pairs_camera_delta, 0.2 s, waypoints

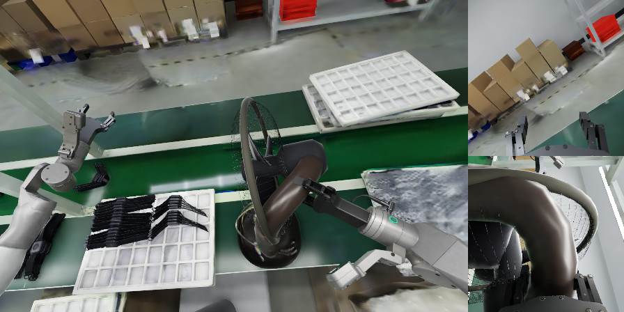R 140 70 435, -83 -41 37, -12 -53 -84, 53. L -462 -154 675, 8 -85 52, 92 27 30, 71. Camera 761, -13 -53 -84

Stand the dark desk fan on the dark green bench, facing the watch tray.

R: position x=+1 y=+3 z=+2 rotation rx=-0.7 ry=+0.5 rz=-0.3 grip=+20 | L: position x=+0 y=+0 z=+0 grip=+1
